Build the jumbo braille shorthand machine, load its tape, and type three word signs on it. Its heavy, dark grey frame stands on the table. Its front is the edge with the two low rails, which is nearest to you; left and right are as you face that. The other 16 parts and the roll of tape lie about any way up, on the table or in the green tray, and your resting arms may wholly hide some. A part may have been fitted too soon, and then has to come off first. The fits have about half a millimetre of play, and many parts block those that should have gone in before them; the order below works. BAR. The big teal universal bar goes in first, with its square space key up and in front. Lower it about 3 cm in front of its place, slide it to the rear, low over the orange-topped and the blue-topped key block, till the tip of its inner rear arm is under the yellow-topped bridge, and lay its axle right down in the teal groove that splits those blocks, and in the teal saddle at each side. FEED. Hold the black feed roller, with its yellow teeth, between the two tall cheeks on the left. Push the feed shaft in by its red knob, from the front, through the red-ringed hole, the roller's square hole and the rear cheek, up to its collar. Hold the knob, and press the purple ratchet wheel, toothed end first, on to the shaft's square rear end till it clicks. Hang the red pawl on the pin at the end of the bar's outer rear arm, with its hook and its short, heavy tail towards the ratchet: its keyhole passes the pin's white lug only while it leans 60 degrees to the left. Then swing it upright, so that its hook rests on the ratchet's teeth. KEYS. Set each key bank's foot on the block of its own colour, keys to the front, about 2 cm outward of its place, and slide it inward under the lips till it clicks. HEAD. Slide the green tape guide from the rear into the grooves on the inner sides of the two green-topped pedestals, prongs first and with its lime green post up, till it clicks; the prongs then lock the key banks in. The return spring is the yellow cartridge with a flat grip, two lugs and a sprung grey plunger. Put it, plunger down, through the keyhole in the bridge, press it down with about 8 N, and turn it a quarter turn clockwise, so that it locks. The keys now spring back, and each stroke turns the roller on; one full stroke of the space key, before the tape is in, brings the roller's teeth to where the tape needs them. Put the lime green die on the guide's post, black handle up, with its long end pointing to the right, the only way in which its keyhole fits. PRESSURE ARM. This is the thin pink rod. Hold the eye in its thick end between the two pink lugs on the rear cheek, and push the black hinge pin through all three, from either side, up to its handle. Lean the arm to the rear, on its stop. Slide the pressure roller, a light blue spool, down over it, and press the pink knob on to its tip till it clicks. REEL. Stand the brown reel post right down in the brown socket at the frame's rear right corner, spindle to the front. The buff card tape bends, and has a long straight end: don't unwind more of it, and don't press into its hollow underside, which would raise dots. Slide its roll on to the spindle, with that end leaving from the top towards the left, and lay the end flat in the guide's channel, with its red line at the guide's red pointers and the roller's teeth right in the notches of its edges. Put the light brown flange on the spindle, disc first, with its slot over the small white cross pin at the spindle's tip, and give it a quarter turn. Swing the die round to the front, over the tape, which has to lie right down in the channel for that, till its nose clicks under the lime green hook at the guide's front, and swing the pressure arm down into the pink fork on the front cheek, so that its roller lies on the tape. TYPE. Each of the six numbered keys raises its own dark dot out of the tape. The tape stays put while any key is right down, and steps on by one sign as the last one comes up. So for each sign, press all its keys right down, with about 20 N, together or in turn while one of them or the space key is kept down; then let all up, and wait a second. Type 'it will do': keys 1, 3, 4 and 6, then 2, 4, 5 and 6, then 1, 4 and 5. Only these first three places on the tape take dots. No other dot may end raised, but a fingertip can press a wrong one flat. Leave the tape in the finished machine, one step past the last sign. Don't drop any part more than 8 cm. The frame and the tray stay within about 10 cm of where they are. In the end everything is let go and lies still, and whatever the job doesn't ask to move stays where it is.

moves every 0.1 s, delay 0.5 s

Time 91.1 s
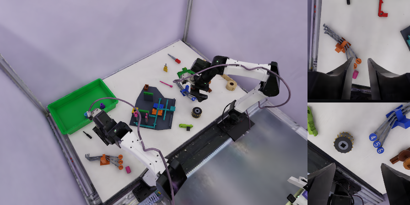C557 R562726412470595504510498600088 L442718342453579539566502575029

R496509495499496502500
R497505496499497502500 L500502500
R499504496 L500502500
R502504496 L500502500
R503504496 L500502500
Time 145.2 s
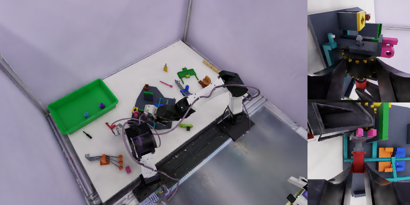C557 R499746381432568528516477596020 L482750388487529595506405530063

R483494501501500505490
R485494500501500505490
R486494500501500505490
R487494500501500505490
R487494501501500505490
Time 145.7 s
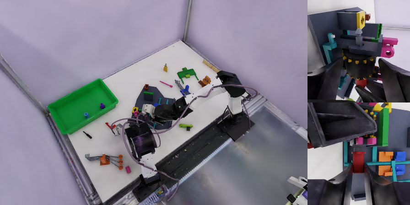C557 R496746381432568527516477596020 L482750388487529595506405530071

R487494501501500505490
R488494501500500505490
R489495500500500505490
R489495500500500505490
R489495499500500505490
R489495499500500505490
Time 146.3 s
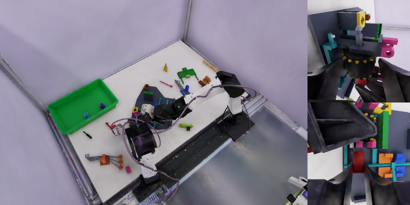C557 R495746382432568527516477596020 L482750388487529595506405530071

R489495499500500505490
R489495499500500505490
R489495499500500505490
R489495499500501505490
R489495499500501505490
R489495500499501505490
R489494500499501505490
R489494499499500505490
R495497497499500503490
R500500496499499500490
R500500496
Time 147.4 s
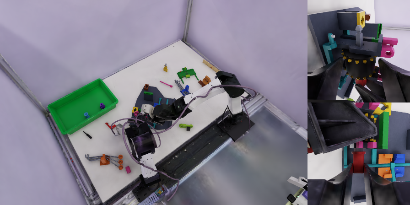C557 R495746382432568528515476596020 L482750388487529595506405530071

R500500498
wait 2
R499501500
R498501501
R498501501
R498501499499500501490
R498501498
R497500498
R497501498
R497502498
R498503500
R498502501
R498501500500500501490
R498499499
R497498498
R497497497500499502490
R497498496
R497499496498499502490
R497500500499500502490
R497501503
R496501501
R496501500
R494501500499500503490
R493501501499500503490
R493501501499500503490
R493501501499500503490
R493501501499500503490
R493501501499500503490
R493501501499500503490
R493501500499500503490
R493501501499500503490
R493501501499500503490
R493501501499500503490
R493501501499500503490
R493501501499500503490
R493501500499500503490
R493501500499500503490
R498500498500500502490
R502500495500499502490
R503500495
R503501497500499503490
R503501498
R503501498
R504500498
R504500498
R505500498
R505500498
R505500498
R505500498
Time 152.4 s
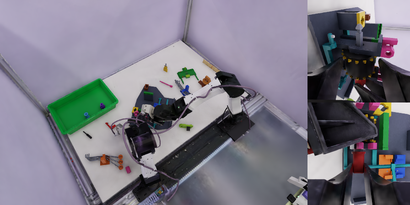C557 R494746382431567528516476596020 L482750388487529595506405530071

R505500498
R505500498
R505500498
R504500498
R504500499
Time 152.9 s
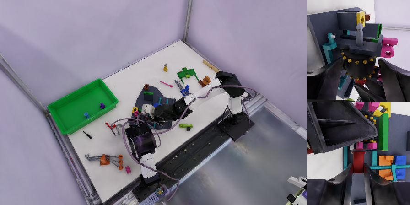C557 R494746382429565528516477596020 L482750388487529595506405530071

R503500499
hold
hold
hold
hold
hold
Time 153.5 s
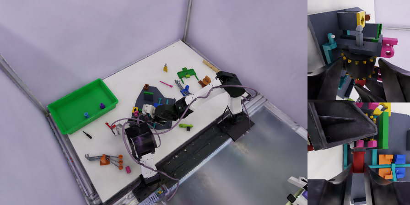C557 R495746382430566528516476596020 L482750388487529595506405530071

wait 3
R499501500501500502490
R499501500501500503490
R499501500501500503490
R498501500501500503490
R497501502
R496501503
R496500503
R496500503501501502490
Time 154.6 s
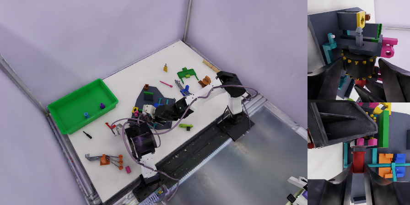C557 R496746381430565528516476596020 L482750388487529595506405530071

R495500503501501503490
R495500503501501503490
R494500503501500503490
R494500504502501503490
R493500504502500503490
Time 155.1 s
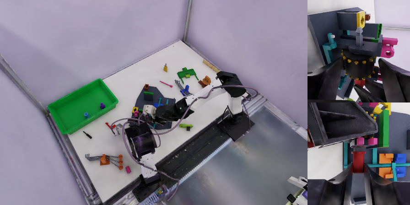C557 R496747381429565528516476596020 L482750388487529595506405530071

R493499504501501503490
R492499503
R491499503501500502490
R490499503
R490499504500501501490
R490499503
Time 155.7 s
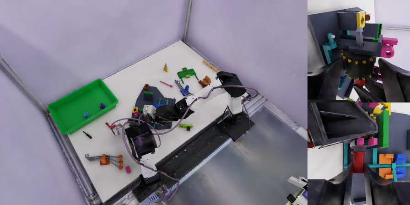C557 R496747381429564528516476596020 L482750388487529595506405530071

R490499503
R490499503
R490499503
R490499503
R492499503
R493500502
R496500502
R497500501
R497500500
R497500500
R497500500
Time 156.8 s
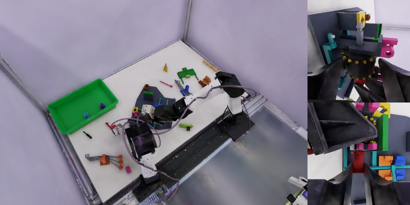C557 R494746382429565529516476596020 L482750388487529595506405530071

R497500500
R497500499
R498500499
R498500499
R498500499
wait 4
L501498497
L501496493
L502494488
L504492483499500500500
L504493479
L503492479
L502493484
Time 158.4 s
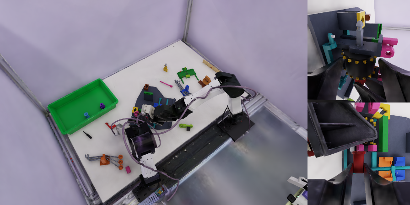C557 R494746382429564529516476596020 L482749388487529595506405530071

L503496488
L504499492
L504501493
L504501493
L503501492
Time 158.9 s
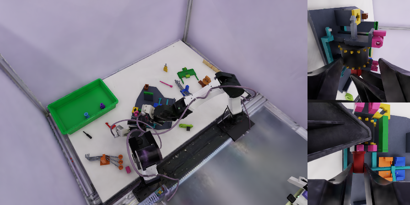C557 R494746382429564529516476596020 L482745383486529595507405530072

L503501492
L503501491
L503502491
L503501492
L503502493
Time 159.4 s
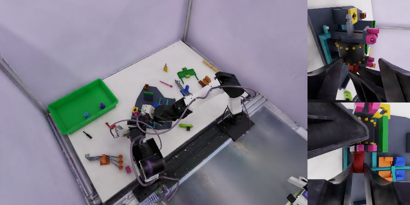C557 R494746382429564529516476596020 L482743382486529595508405530072

L503505493
L503507494
L502508494
L502507494
L502506495
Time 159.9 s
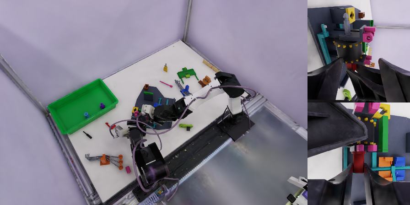C557 R494746382429564529516476596020 L482741381486528595508405529072

L502504496
hold
hold
hold
hold
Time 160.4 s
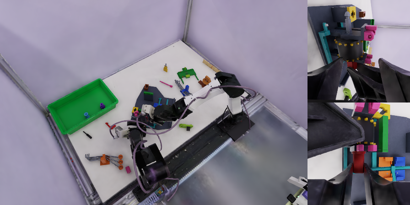C557 R494746382429564529516476596020 L483742380487529595507405530072

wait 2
L499498500
L499497499
L500496498
L501497497
L501499496
L501501494
L502502493
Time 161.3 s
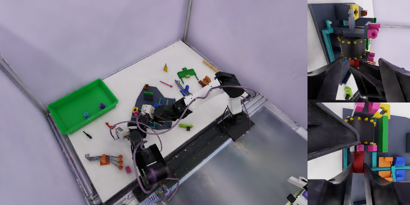C557 R494746382429564529516476596020 L483743379487530595507405531072

L503502492
L502502492
L500503493497499499500
L495504493496497500500
L492505494494496501500
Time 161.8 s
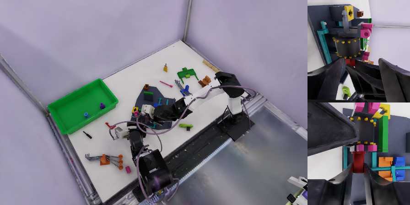C557 R494746382429564529516476596020 L483740378486527595508404529072

L482504495492493502500
L474503497491490504500
L462500499489486508500
L453496501487483510500
L436495495481476515495
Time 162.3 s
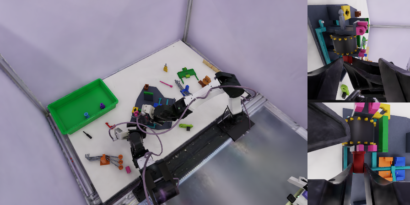C557 R494746382429564529516476596020 L483737376485526595507404528072

L422496488475470518495
L413493480471467520494
L409491474468466519500
L411493466463468518500
L414494459459470517500
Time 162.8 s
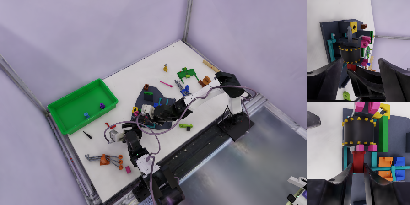C557 R494746382429564529516476596020 L472737374472534590507407537071

L421492459450480517495
L427490461443489515495
L444494494443510513492
L462500524446528510495
L490515551453542506494
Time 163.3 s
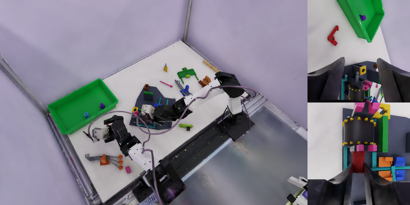C557 R494746382429564529516476596020 L441730369435545561506423563065

L511524566460551504500
L528530573469553503495
L532530574476551503500
L526529566482542503500
L520528560487534503500
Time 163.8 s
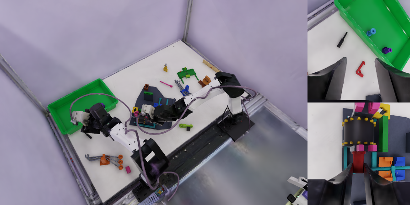C557 R494746382429564529516476596020 L415724367424557532515468593057

L511525548491525503500
L504524539494518503500
L496519529496511503500
L490515525499507503500
L489510522500504504500
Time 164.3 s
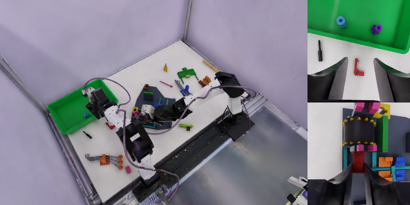C557 R494746382429564529516476596020 L421735391447569549565496576052

L489507521502503504500
L492505520502503504500
L492503519502503503500
L494500517502503503500
L496501514501503503500
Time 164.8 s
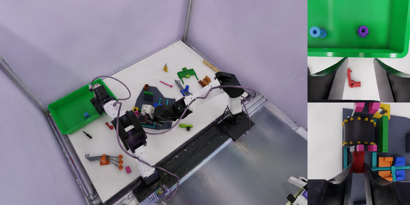C557 R494746382429564529516476596020 L422746401456574552577501564052

L498501510500502502500
L498500510500502502500
L498500509500502502500
L498500510500502502500
L498500508
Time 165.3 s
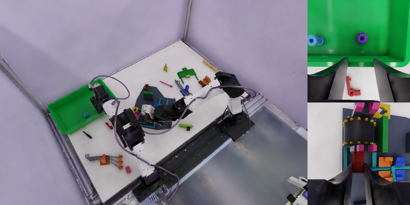C557 R494746382429564529516476596020 L420748405456573553578501563052

L499500505
L499499502
L500498501
L500498501
L500498501
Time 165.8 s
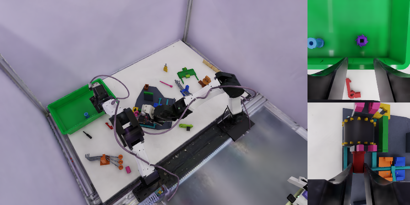C557 R494746382429564529516476596020 L419748406456572553578502562052

L500498501
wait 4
L499504505501501500500
L497508509
L494513513501502500500
L492519515
L493521513
L493519512
L495514510
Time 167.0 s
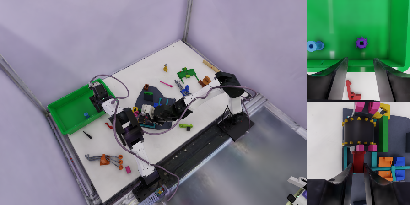C557 R494746382429564529516476596020 L419748407456571554579502562052

L495509509
L497505505
L499503502
L500503500
L501504500
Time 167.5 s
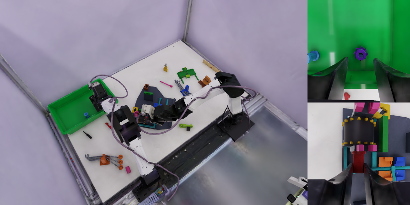C557 R494746382429564529516476596020 L416754411456571554579503561052

L501503500
L501504500
L501504499
L500504499
L500503499
L501503499
hold
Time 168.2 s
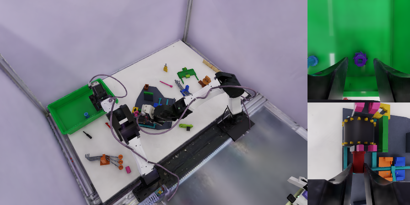C557 R494746382429564529516476596020 L415755414456571555579503561052

hold
hold
L500500499500500500460
L500500499500500500460
L500500499500500500460
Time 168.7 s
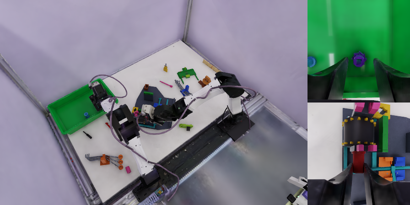C557 R494746382429564529516476596020 L415756414457571555580502560052

L500501499500500500482
L501501500500500500482
L501501499500500500482
L501501499
hold
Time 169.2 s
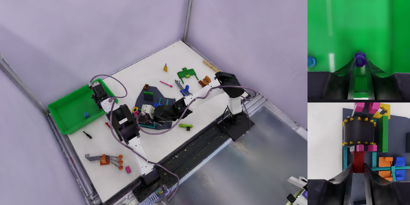C557 R494746382429564529516476596020 L415756414457571555580502560018

L501501499
L501501499
L501501499
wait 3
L502495500
L503490501
L503481501499501500490
L502471500
L505454498498502499490
L507436497498503499490
L510422497501505501490
L513414496503507502490
L528423491504516503490
L540436488503524502490
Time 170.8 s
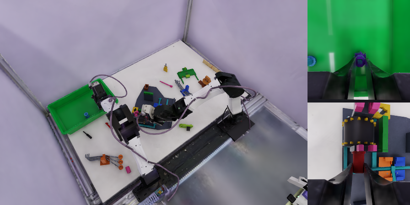C557 R494746382429564529516476596020 L415756414457572555580502560018

L556457480503533503490
L568475473502538503490
L565504469502533502490
L554518473504527502490
L535532483504518502490
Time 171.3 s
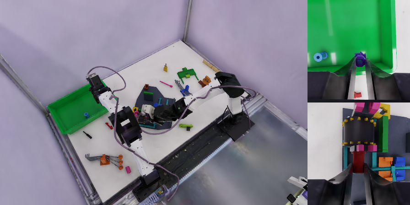C557 R494746382429564529516476596020 L418736413461572558584502554018

L522540490503511501490
L510533501505507502490
L504525507506505502490
L500517511506503502490
L499514511505503502490
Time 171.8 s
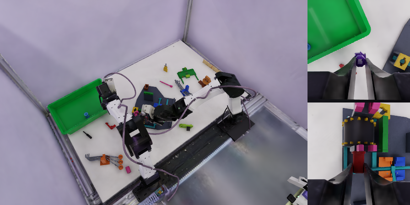C557 R494746382429564529516476596020 L440737400484574566598501522018

L500509508503502501490
L501503506503502500490
L501499506503502500490
L502499505
L503500503
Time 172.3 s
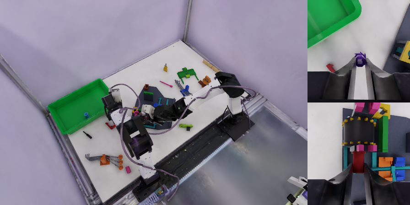C557 R494746382429564529516476596020 L444752397488574567599501516018

L503500503
L503500502
L502501502
L501501501
hold
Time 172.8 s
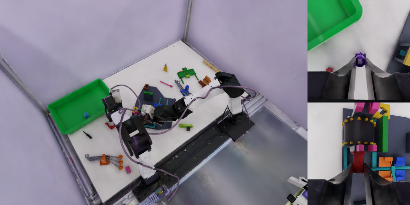C557 R494746382429564529516476596020 L443753398488572569599502515018

hold
hold
hold
L499500500500496500490
L499501500500492500490
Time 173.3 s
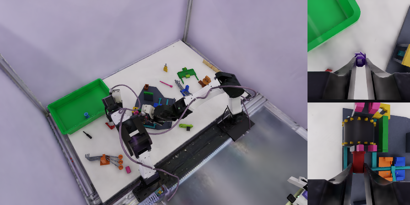C557 R494746382429564529516476596020 L444753398489571569599502514018

L498502499500486500490
L496503498500480500490
L494502497500475500490
L491499498501473500490
L489498498501472500490
L488497497502471500490
L488498497502471500490
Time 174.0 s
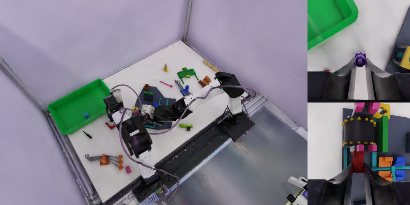C557 R494746382429564529516476596020 L445754399488571569599502515018

L489499496502471500490
L490500496502471500490
L489501495501470501490
L489502495501470501490
L488502495501470501490
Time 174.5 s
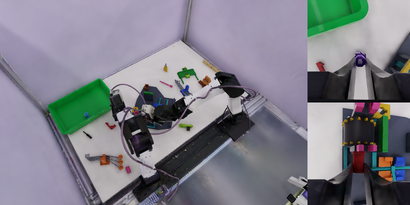C557 R494746382429564529516476596020 L445756399472573563592502539018

L488500496501472501490
L488497497501475501490
L488499496501481501490
L490501495500486501490
L491501494499489501490
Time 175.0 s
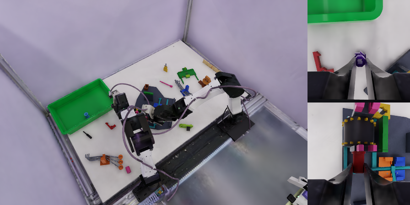C557 R494746382429564529516476596020 L446757398458572555581502559018

L491501494499491502490
L492501494498492502490
L492501494498493501490
L492501494498494501490
L493501495498494501490
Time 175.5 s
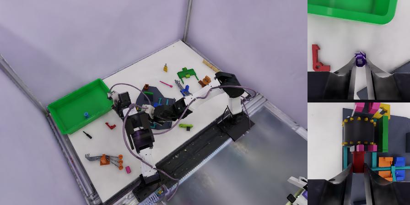C557 R494746382429564529516476596020 L445758399448572547567500574018

L494501495498495501490
L496501495498496501490
L497501495498498500490
L499501497
L500501498
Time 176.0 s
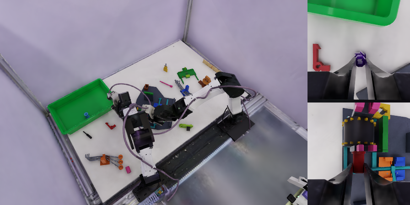C557 R494746382429564529516476596020 L445758399447571545565500576018

hold
hold
hold
L501500500500500500514
L500500500500500500512
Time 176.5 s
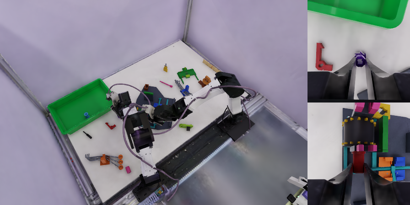C557 R494746382429564529516476596020 L443758398444571542562502579018

L503496498500500500511
L505491497
L510485493
L513478490
L513473491504499501500
L512470493505499502500
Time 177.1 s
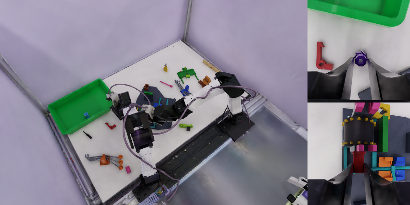C557 R494746382429564529516476596020 L444759397444572541562503579029

L506472496506500502500
L502476496505500501500
L500479497505501500500
L501478499505502500500
L502470502507505499500
